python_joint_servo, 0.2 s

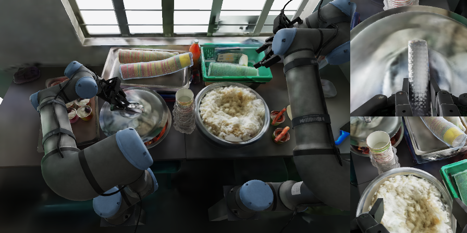R joints -93 -85 -80 -94 124 -71, 484 -320 503, 20 54 -82, 94 -34 0, 87. L joints -61 -87 -109 -96 62 129, 442 254 242, -5 -57 -82, -100 9 0, 29. Camera -130 47 1081, 51 -3 -86, -4 -100 1
right.servo_j([-1.625, -1.484, -1.398, -1.633, 2.156, -1.232])
right.gripper.move(0.087)
left.servo_j([-1.065, -1.513, -1.899, -1.672, 1.074, 2.246])
left.gripper.move(0.029)

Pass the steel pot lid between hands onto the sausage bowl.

right.gripper.move(0.088)
left.servo_j([-1.075, -1.527, -1.940, -1.616, 1.069, 2.235])
left.gripper.move(0.000)
